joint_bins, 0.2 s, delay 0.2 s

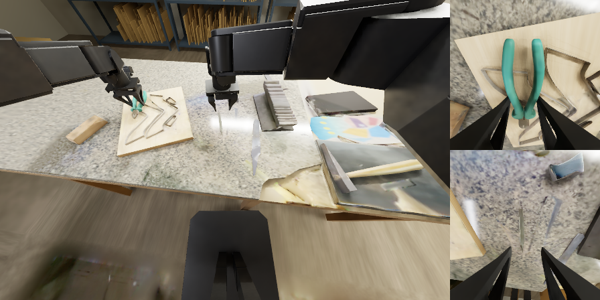R joints -87 3 98 -78 -110 -68 66, 592 34 78, 1 0 -100, 11 -99 0, 48. L joints 85 -44 -106 59 104 20 -71, 663 401 41, 0 0 -100, 13 -99 0, 44. Torso joints 20. Base. Camera 220 26 406, 50 0 -87, -1 -100 0

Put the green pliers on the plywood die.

128 128 128 128 128 128 128 121 128 129 128 127 128 128 127 0 128 128 128 128
